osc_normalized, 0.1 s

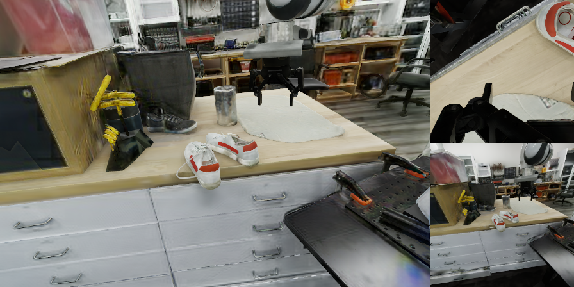R 411 155 167, -6 -1 -100, 76 65 -5, 87. Camera -101 562 388, 82 -33 -47, -41 -91 -7

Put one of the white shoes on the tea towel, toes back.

[-0.021, 0.109, -0.064, -0.008, -0.008, -0.104, -0.98]
